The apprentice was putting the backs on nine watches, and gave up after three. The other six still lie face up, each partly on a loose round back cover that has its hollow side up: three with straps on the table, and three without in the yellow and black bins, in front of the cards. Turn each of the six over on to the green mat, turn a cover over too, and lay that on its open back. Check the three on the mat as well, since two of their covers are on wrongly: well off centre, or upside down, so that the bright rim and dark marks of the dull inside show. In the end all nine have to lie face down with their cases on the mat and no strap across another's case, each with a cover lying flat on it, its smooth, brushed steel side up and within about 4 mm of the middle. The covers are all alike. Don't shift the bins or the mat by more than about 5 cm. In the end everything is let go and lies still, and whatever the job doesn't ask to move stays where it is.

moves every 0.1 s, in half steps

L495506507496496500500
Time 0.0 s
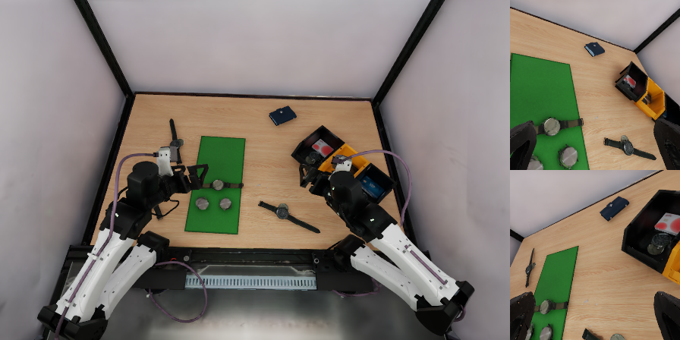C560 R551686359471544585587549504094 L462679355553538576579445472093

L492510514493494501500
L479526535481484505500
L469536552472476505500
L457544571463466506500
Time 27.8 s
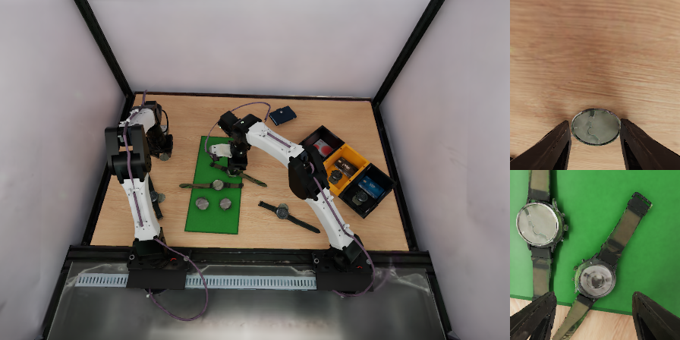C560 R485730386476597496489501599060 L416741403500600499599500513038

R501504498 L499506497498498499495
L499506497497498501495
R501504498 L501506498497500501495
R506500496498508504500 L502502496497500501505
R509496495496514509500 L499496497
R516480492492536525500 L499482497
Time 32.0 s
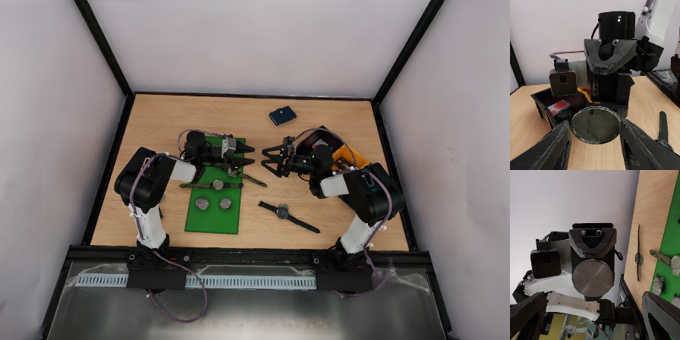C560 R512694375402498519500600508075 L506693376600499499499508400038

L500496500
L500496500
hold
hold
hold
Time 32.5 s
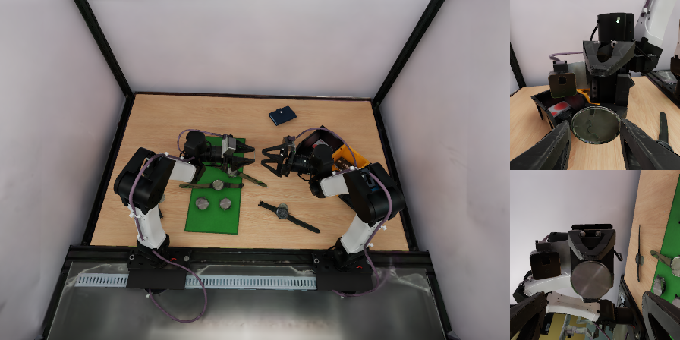C560 R512694375402498519500600509075 L506693375600499499499509400038

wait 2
R498500499
R496500500
R488498502
R481498503
R476500505
R475504509
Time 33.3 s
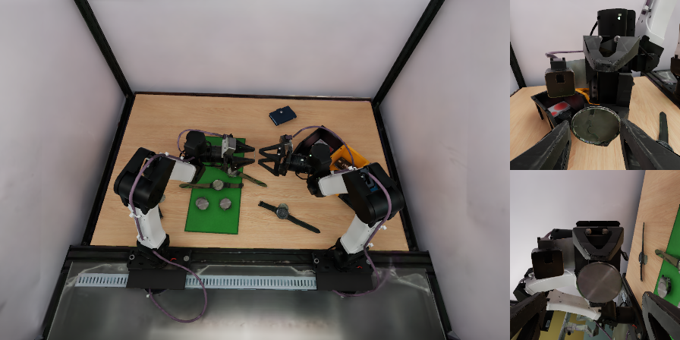C560 R509692375401497517499599511075 L506693375600499499499509400038

R479508513494504498500
R483514515494504498500
R489518515493506497500
R493522512493506497500
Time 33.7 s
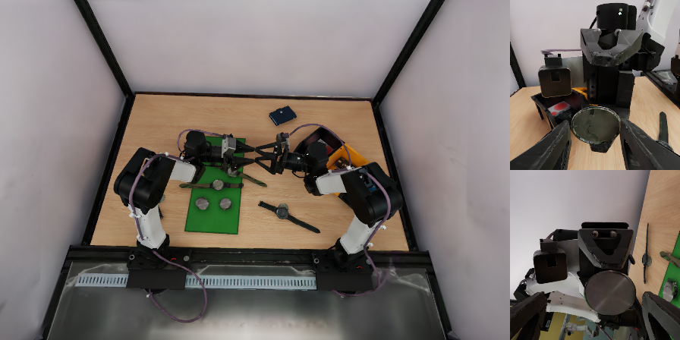C560 R506690375401496516498599512075 L506693375600499499499509400038

R494524510493506497500
R497524512493506497500
R498524510493504497500
R500522511493504495500
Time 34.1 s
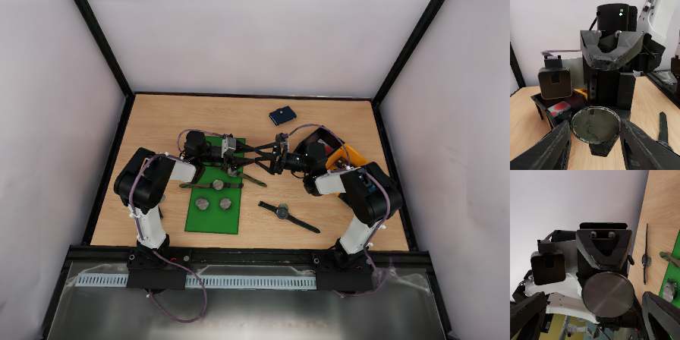C560 R506691375401497517498599511075 L506693375600499499499509400038

R500522511493504495500
R501518509494504498500
R500514506
R501508503
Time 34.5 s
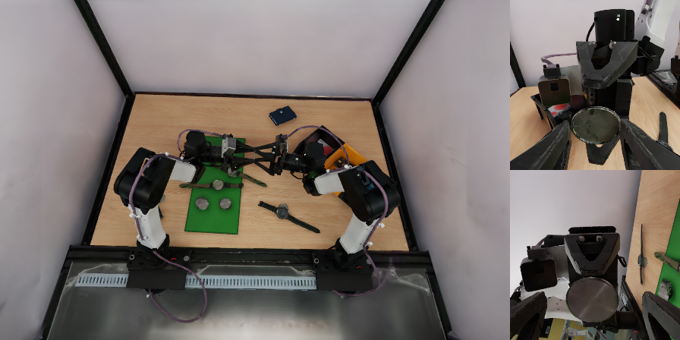C560 R505694377402499519500600507075 L506693375600499499499509400038

hold
R501494498
R502494496
R502494496
R502494496
R502496496
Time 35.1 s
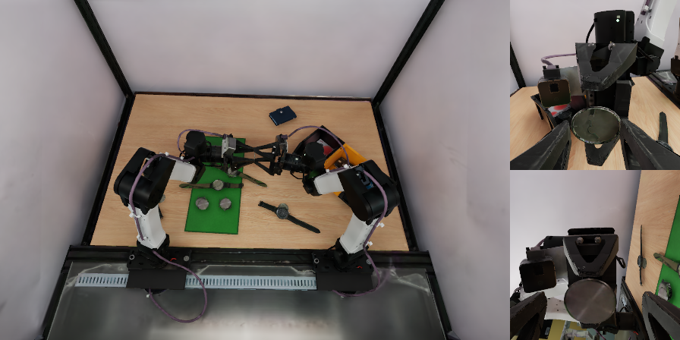C560 R505694377402498519500600508075 L506693375600499499499509400038

R502496496
hold
hold
hold
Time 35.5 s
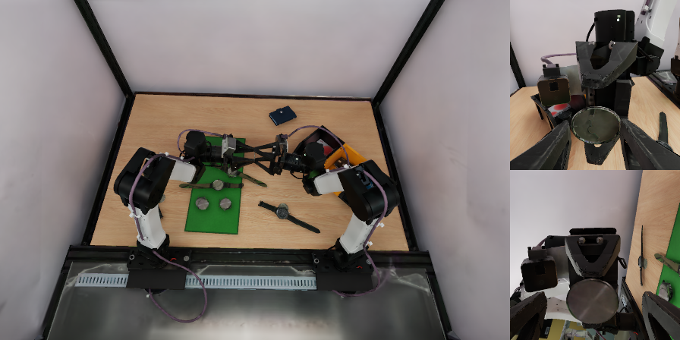C560 R505693377402498519500600508075 L506693375600499499499509400038

R501500498501500498460
R501500498501500498460
R501500498500500500471
R501500498500500500494
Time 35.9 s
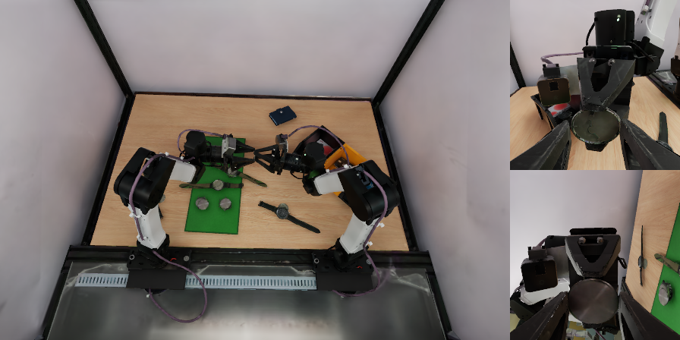C560 R505693377402498519500600508039 L506693375600499499499509400038

R501500498500500500494
R501500498500500500494
R501502498500500500504 L500500500499500502528
L498500499499500502528
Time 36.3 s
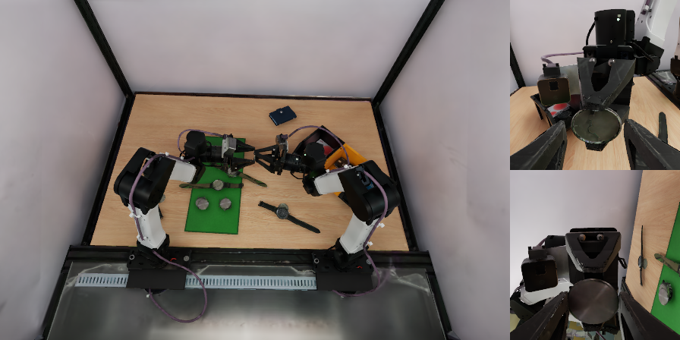C560 R506693377402498519500600508039 L507693375600500499499508400055

L497500501500500500520
hold
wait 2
R503500499 L495498502
R507500499 L488498502
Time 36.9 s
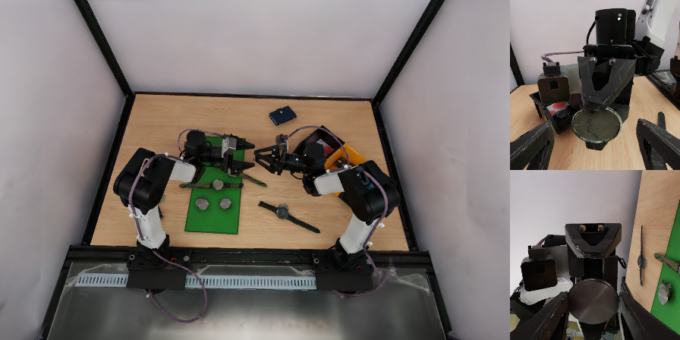C560 R506693376402498519500600508039 L507693375600500499499507400065

R514500497501500498500 L473500502500498500500
R522500499 L461502501499496502500
R519506501506504490500 L434510498489482506500
R517516505508506482500 L414518494479470509500
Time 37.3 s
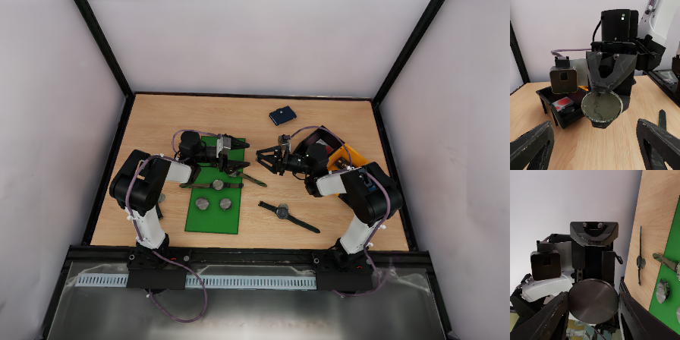C560 R508693376402499520501599511039 L501693375600500503503506400065

R499534508513510464500 L395534486464452518500
R486550512514512452500 L384548486451438523500
R476566520518512436500 L377562488441426532500
R468570525522508427500 L372578490433420537500
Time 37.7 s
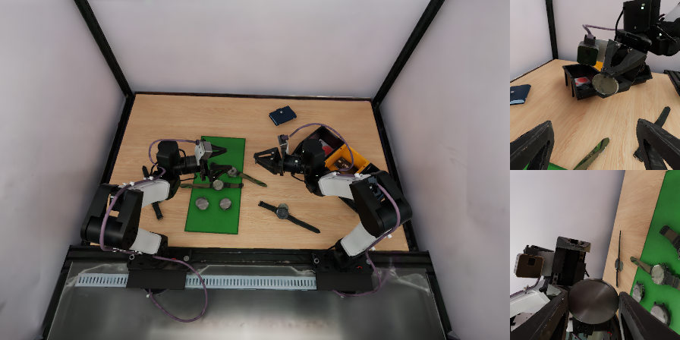C560 R505696376404515524520596520039 L483692372595510531532494405065

R469576528527500416500 L368596488422418541500
R475582524528494408500 L362616483414418544500
R480584517528482401500 L359632473404420547500
R484594513525474393500 L356630466403424550500
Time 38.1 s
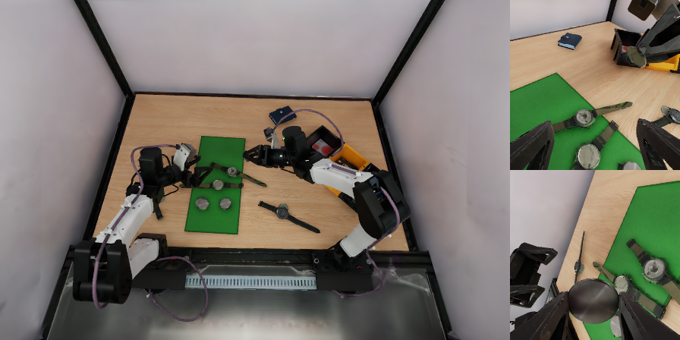C560 R498700380414544527552577538039 L463701370572539558568477430065

R490608509521462387500 L358614462405432551500
R497614503518452384500 L355596459408438553500
R502608496517438381500 L356590450408444553500
R508602492515428383500 L356590444406450554500
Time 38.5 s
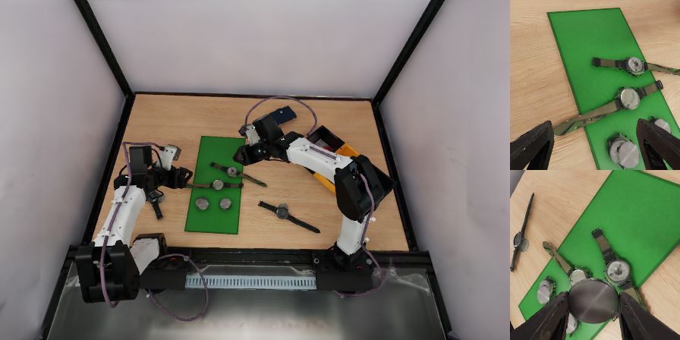C560 R491710385439577520569539561039 L443712368540574554591475467065

R514596488510424389500 L357584438404458553500
R522596483505424396500 L358576436405464551500
R533592479499438415500 L368570438413472546500
R537586479496452431500 L382568440419480542500
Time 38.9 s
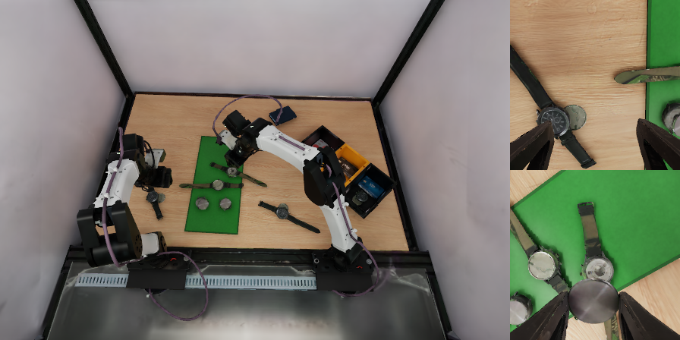C560 R486722385470595511554507584039 L423722362512596523599489493065

R540568478494472452500 L413562448437488530500
R532546485493486469500 L437556458451492523500
R521526491494494482500 L462540471470498514500
R513516495495498487500 L478530480482500507500
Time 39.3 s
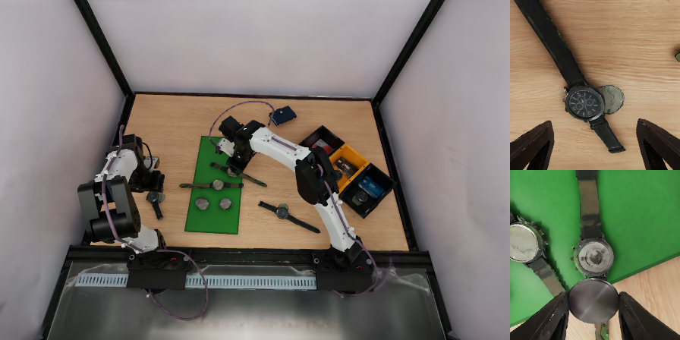C560 R490727384481598509546501589039 L415729358502600503600498499065

R511516494496500490500 L487518486488500504500
R509516493495500491500 L490516487490500502500
R509516493493500491500 L493516486488500502500
R510516491493500491500 L495514485489500500500
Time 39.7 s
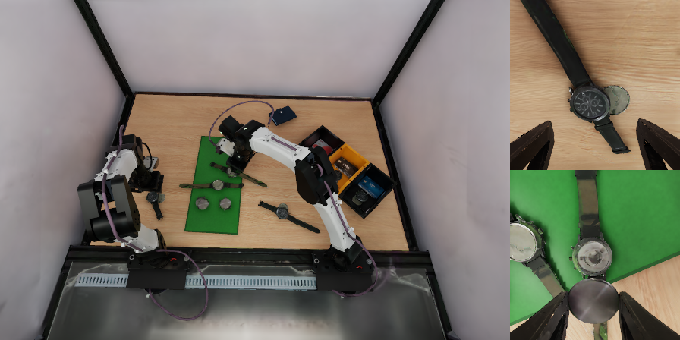C560 R490728384482598509546501589039 L414730358500600503600500499065

R509516493495500491500 L495516485489500500500
R508512492496500494500 L497514486489500500500
R504504495 L497512486489500500500
L498508488492500499500
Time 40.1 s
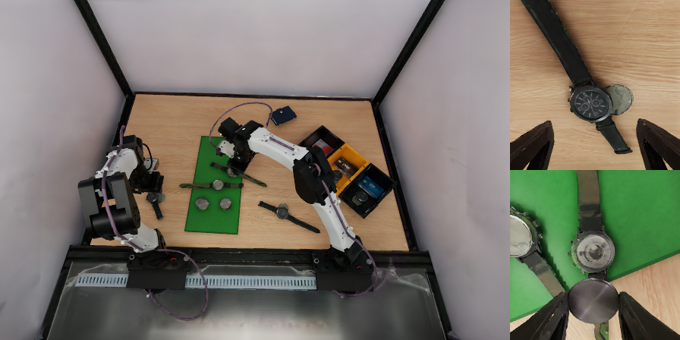C560 R491729383486599506546501589039 L413731357500600500600500499065

L499504491
L501500492
R497498503 L503500493
L502500494
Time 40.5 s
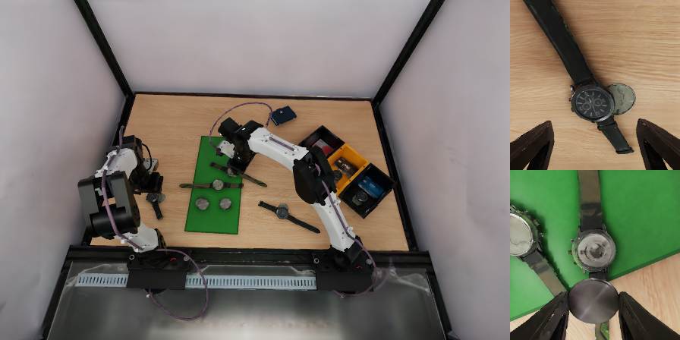C560 R491729383486599506546501589039 L413731357500600499600500499065

L502500496
hold
hold
hold
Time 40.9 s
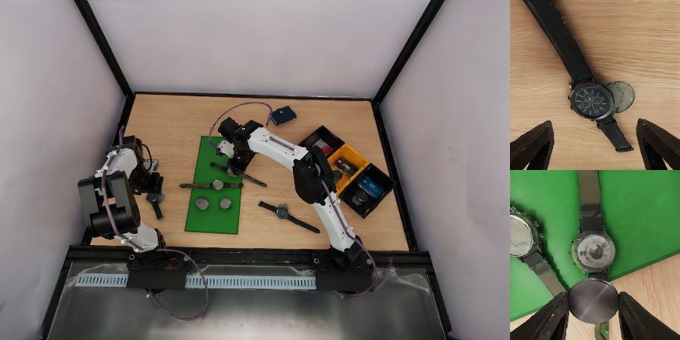C560 R491729383486599506546501589039 L413731356500600499600500499065

hold
R497502501 L501502503
R495504502 L499504502
R487510505 L498512504
R481516509 L498520504500502500500
R476522511 L498530504
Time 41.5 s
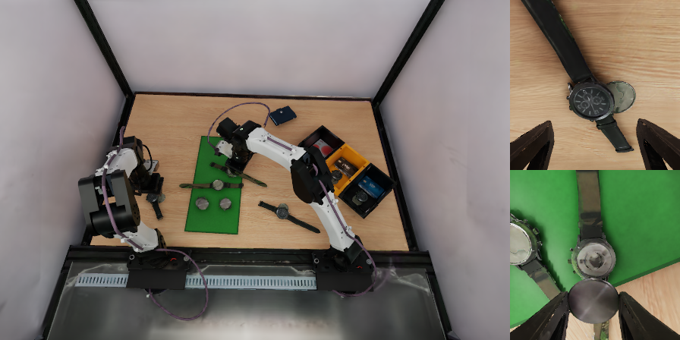C560 R489731384485599507546501589039 L413733356501600497600499499065

R474526511 L497536507
R476524510 L495534511504502502500
R479522509 L494532515506502502500
R489516506 L494526515508502501500
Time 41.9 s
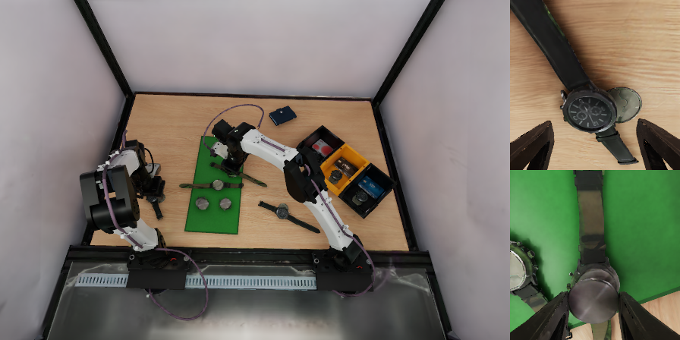C560 R485735386485599506544501590039 L413737355501600495600499498065

R494512504 L495524513508502501500
R499510502 L495518511507500503500
R499508502 L497514512506500502500
R499506502 L497510512
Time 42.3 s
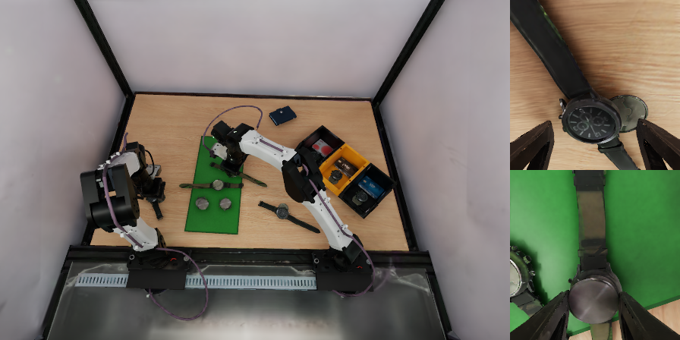C560 R484737386486599506544501590039 L413740356501600496600499497065

R499506502 L497508512
R499506502 L498506510
R499506502 L498504510
R499506502 L499504508
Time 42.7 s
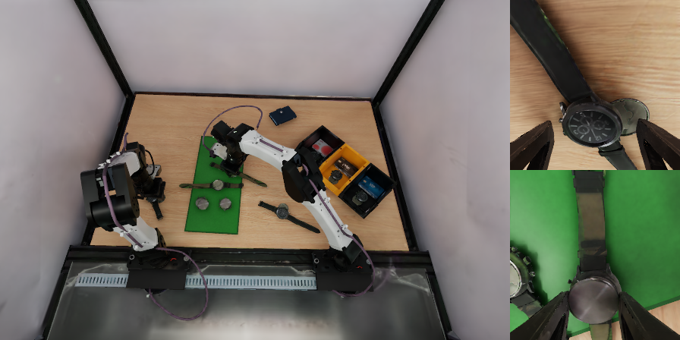C560 R484737386485599506544501590039 L413740356501600497600499497065

R500506500 L497504507
R502506501 L498504506
R503506499 L498502504
R503506497
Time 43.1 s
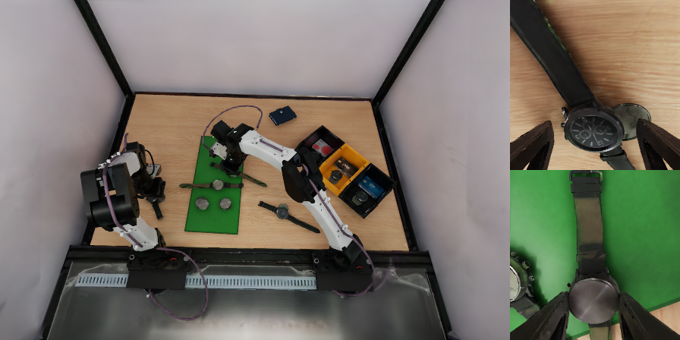C560 R484737386485599507545501589039 L412741357500600498600500497065

R505506498
R503502497
hold
hold
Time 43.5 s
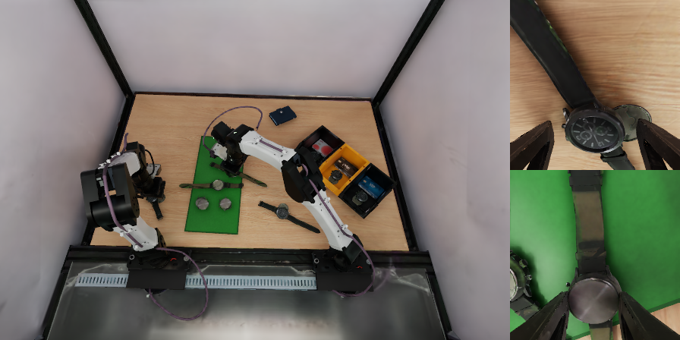C560 R484738386485599506546501589039 L412741357500600498600500497065

hold
hold
R500498500500500500518 L501500498500500500470
R500498500500500500518 L501500498500500500470
